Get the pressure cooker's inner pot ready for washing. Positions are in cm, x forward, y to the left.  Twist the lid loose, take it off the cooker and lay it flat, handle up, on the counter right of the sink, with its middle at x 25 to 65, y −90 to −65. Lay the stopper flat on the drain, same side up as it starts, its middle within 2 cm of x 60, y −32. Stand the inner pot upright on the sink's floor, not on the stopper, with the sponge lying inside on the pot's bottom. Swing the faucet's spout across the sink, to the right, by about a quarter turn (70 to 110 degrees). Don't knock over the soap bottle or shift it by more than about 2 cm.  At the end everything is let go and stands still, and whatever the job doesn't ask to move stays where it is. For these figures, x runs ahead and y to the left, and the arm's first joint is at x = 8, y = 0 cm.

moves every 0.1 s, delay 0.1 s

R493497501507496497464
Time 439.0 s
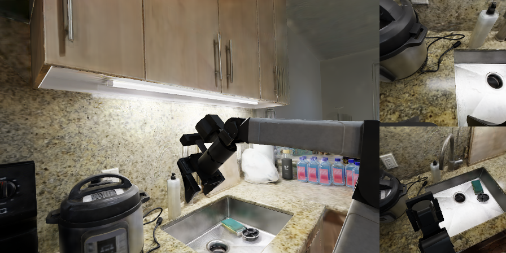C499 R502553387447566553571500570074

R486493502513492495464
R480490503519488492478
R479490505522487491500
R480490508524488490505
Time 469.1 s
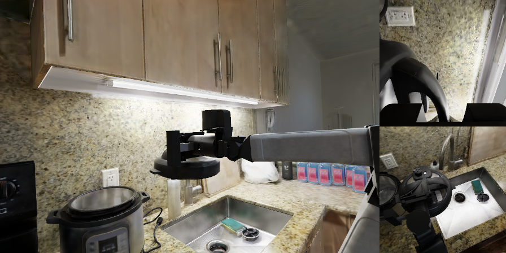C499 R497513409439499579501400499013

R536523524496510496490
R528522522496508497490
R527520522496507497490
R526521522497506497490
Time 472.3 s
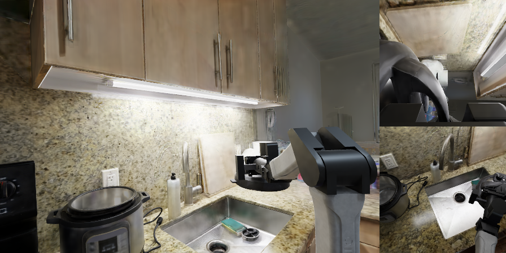C499 R577541455496504600500400504013

R542513538501509500490
R537513533501508500490
R539515532501509500490
R539516533501509500490
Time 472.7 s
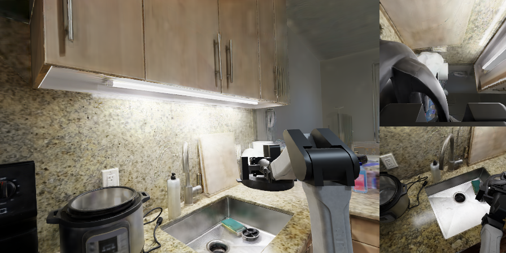C499 R586544462502503600500400503013

R543516537501510500490
R540514531501509500490
R543515529501510500490
R546517530501511500490
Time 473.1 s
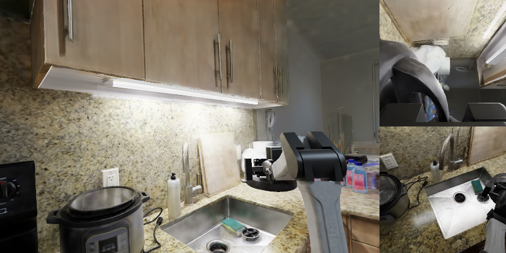C499 R594547469507503600500400503013

R549518534501512500490
R543518528501511500490
R544521526500512501490
R546522527500512501490
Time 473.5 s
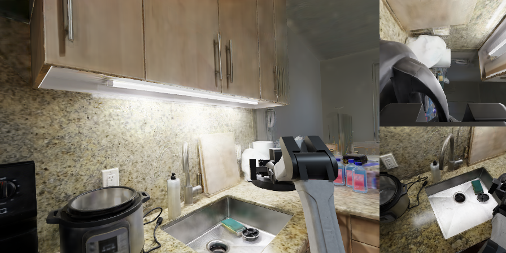C499 R605550477515502599500400502013

R550523532500512501490
R544523526499511501490
R546527524498512501490
R548531524497512502490
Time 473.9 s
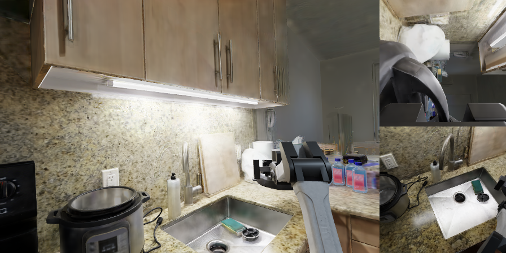C499 R614551485522498597499400499013

R551535529496513502490
R544537523495511502490
R545545521493511503490
R545552521492511503490
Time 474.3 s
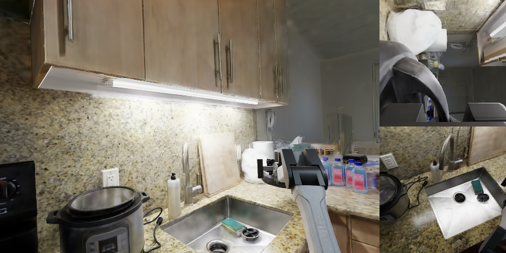C499 R624551492529495595498400495013

R545553523492511503490
R543562521492510504490
R540566517492510504490
R533562512492508504490
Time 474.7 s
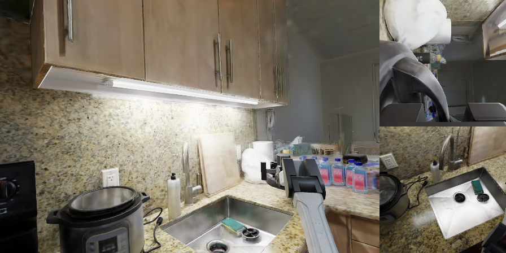C499 R631557498534494594498400494013

R528561508492507504490
R523556505493506503490
R521548504495505503490
R520540503496505502490
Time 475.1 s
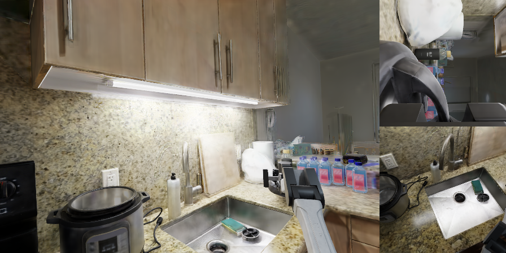C499 R635570501537498593499400499013

R519535501497505502490
R519532500497505502490
R519531499497505502490
R519532499498505501490
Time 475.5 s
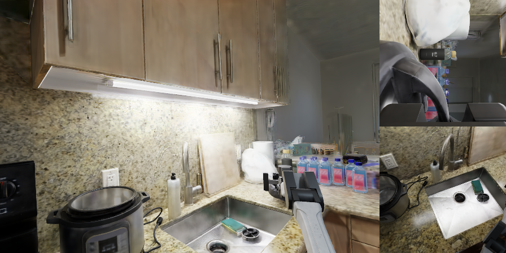C499 R636573502537500593500400500013

R519534499498505501490
R519535499498505501490
R519533499498505501490
R518527498499505501490
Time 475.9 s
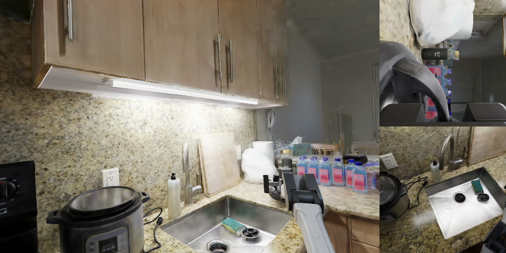C499 R636577503537501593500400501013

R518521498500505501490
R518517497500505501490
R518516497500505501490
R518518497500505501490
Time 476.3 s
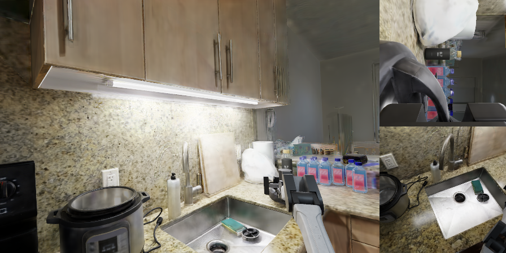C499 R636579503537502593500400502013

R518518497500505501490
R516519497499504501490
R512517497499503501490
R506513498
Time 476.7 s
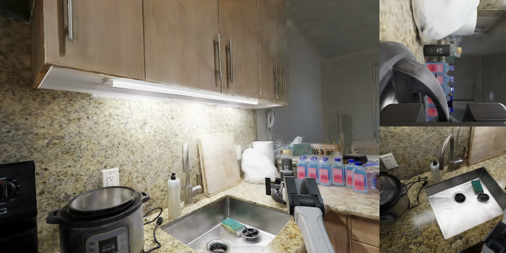C499 R640581502540501591500400501013

R499505501
R495502502
R494502503
R495502502
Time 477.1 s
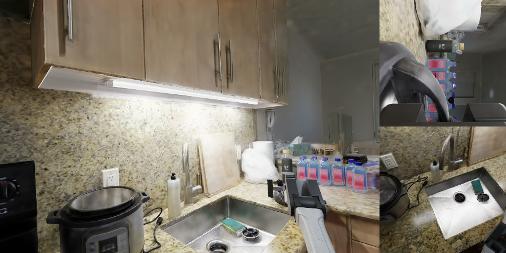C499 R642582501542501591500400501013

R497502502
R498503501
R498503501499499501521
R498503501499499501521
R498503501499499501520
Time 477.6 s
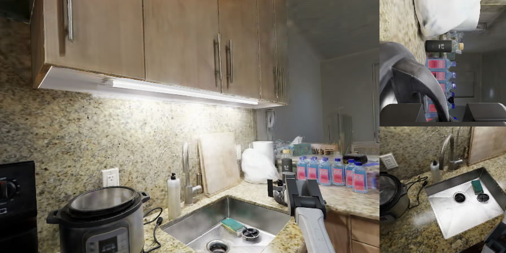C499 R642581501542500591500400500024

R498508501497499501500
R498511501496500501500
R498511501496500501500
R499511501496500501500
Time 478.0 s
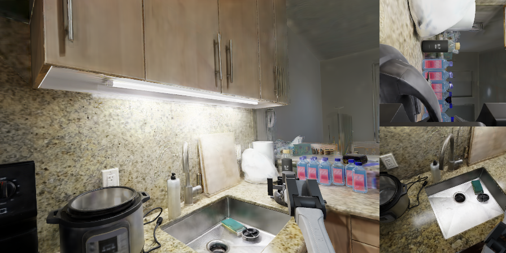C499 R642580501542498591500400498035

R498510501496500501500
R499510501496500501500
R498508499489500504500
R497508498482499508500
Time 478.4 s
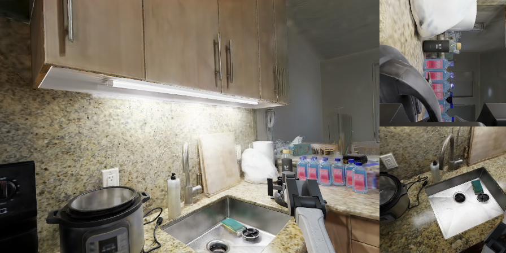C499 R642581501542499591500400499035

R493505488480499509500
R488503477480500509500
R482500464484500507500
R479497458490500505500
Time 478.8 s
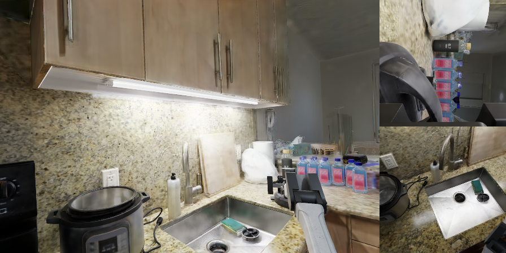C499 R641581498542513590505401512034

R478494459494499503500
R475493462497501504500
R472494463498503506500
R469507462495504509500
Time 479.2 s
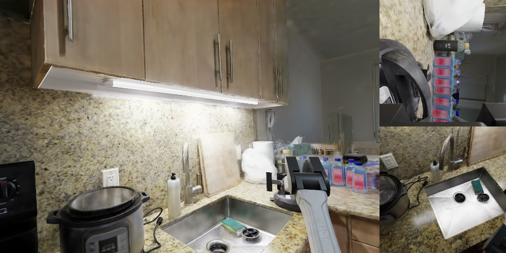C499 R634572487541514590506401512034

R463532471492507516500
R461552480489509522500
R470562486487509522500
R469570485485510524500
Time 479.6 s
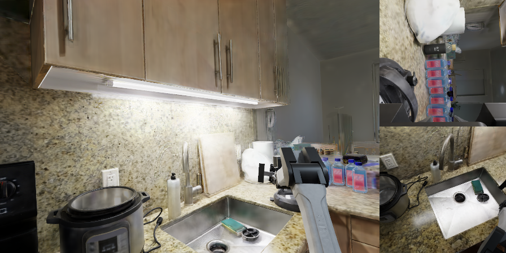C499 R623564483542508590515401502034

R483568481483510519500
R480569479482511522500
R483565479482510519500
R475566480482511522500
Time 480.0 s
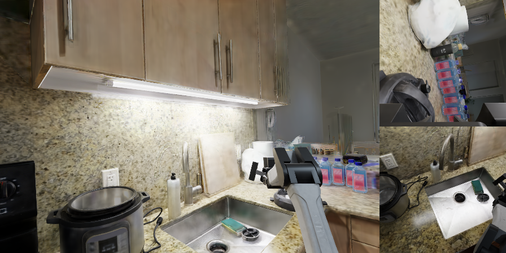C499 R615569484545514588530405500034

R466564481483512524500
R471558481484511521500
R468560481484511522500
R469566478483512523500
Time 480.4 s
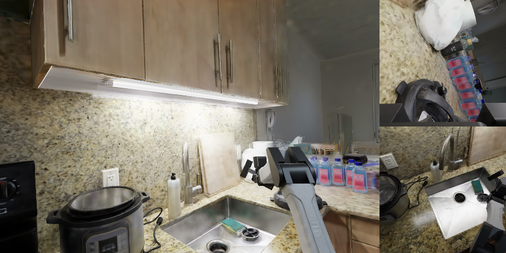C499 R603573484546522586549413496034

R477566477482512520500
R472569477481512521500
R482569477480510516500
R491569476479508511500
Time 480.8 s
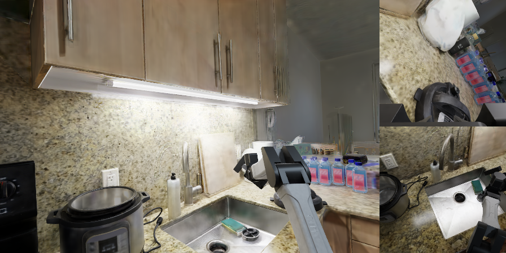C499 R595573485547527584562422490034

R499570476477506506500
R503571475476505503500
R504569477477504502500
R489573478478506509500
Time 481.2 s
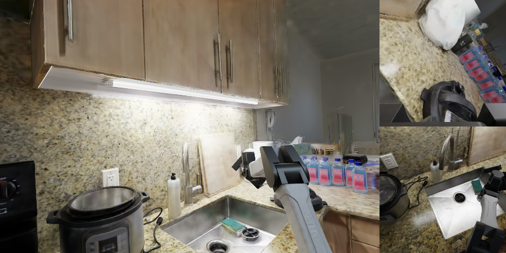C499 R593574484548529583566426488034

R489568478479505508500
R486556480481504508500
R475540483486505512500
R467534486490508516500
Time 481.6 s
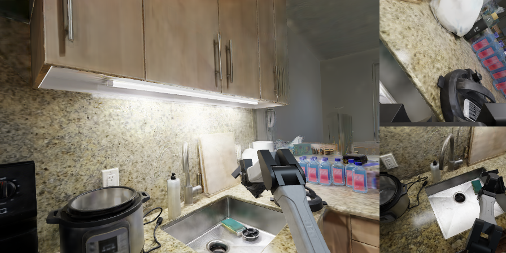C499 R589588482548542577572431492034

R469531486491508515500
R465539484490509518500
R465547480488510520500
R476545480487509516500
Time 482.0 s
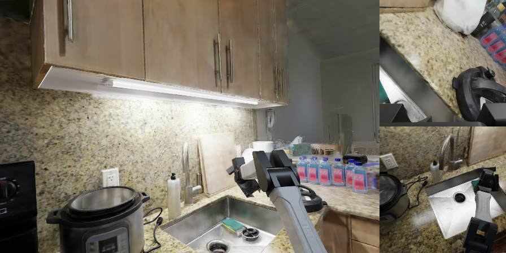C499 R579589483545546576581444485034

R478549478487510518500
R478551478488511520500
R482556480489512523500
R483561480489511526500
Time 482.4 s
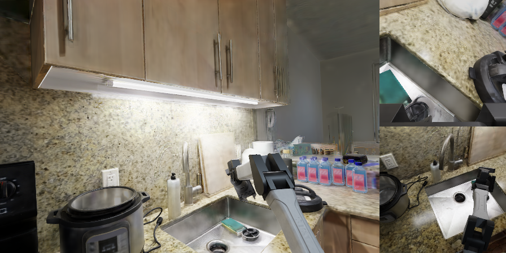C499 R573596483544554572588460476034

R486563480489509526500
R491559480489508524500
R494552480490507521500
R500540480490505515500
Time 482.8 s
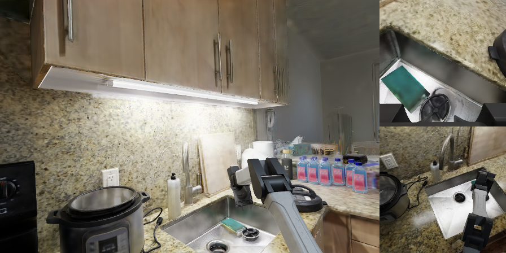C499 R568608483537563568593480468034

R502537480490504513500
R501538479489503512500
R499541479488503511500
R499543478488502510500
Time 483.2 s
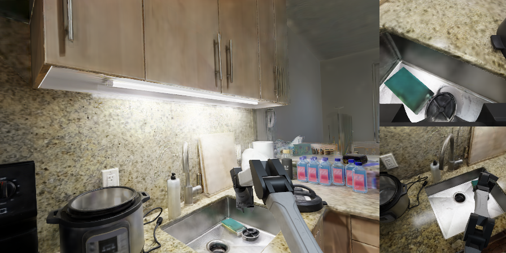C499 R568610483534565568592491462034

R500542478488502510500
R500539478488502509500
R501538478489502509500
R502538478488501508500
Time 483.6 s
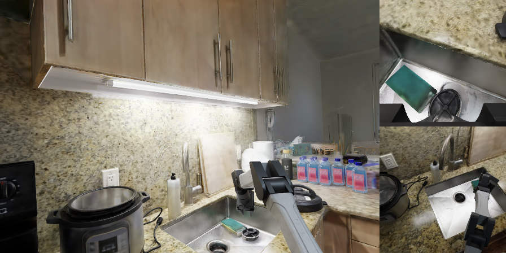C499 R568614483531568567592497460034

R501535478488500506500
R501532478489499505500
R501530478489499504500
R501528479489499503500
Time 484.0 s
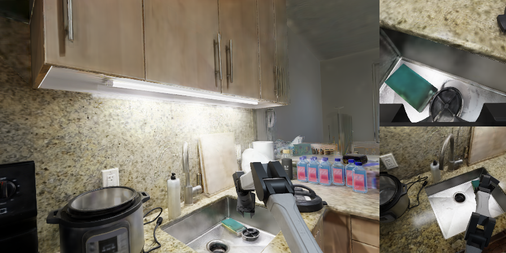C499 R568617483530569566591500459034

R502526480489499503500
R502523481490499502500
R502521482491500501500
R501515486493500500500
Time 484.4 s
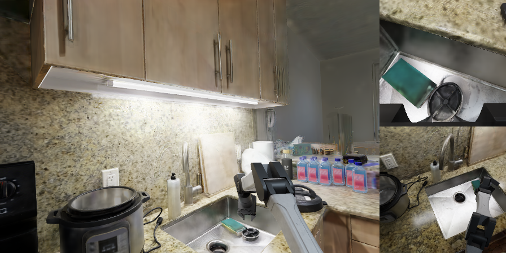C499 R568620480528573563591501459034

R499508492496500500500
R499500498
R499497501
R499496502
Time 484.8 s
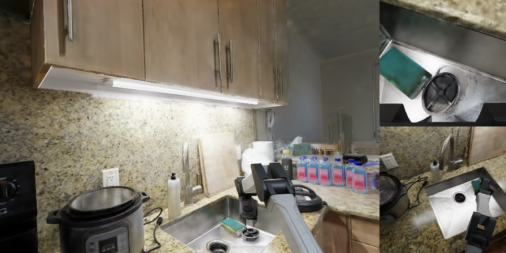C499 R568624477527576558591499459034

R499496502
R499496503
R499496502
R500496502
R500496502
R500496502
R500496502
R500496502
R500496502
R500497502
R500497502
R500497502
R500497502
R503504509
R505512516
R507519523
R509527524
R509526512
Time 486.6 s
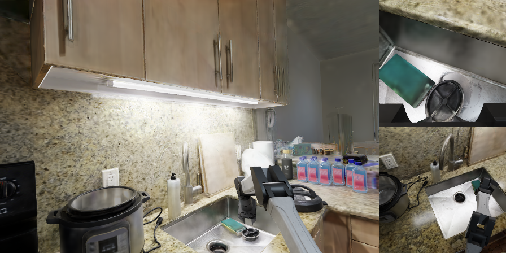C499 R568625483527574561591501459034

R510526506496499500500
R508524503495499500500
R507521507496499499500
R506523503496499499500
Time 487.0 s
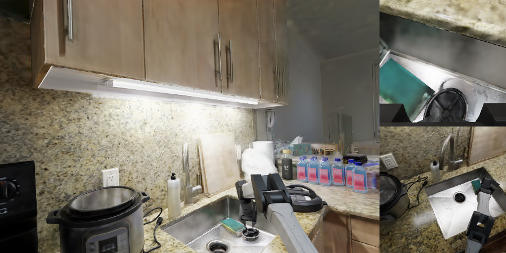C499 R570630487527574562591501458034

R505524497495498499500
R504524494495498499500
R504521494495499499500
R504521495496499499500
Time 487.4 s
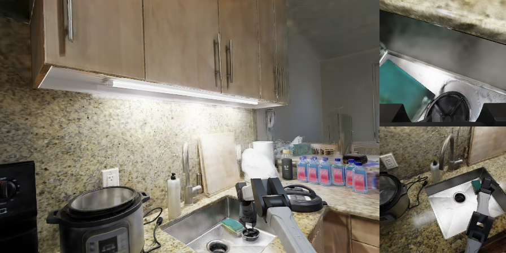C499 R571633488527574562591501458034

R505522496496499499500
R504523496497499499500
R504522497497499499500
R505518498
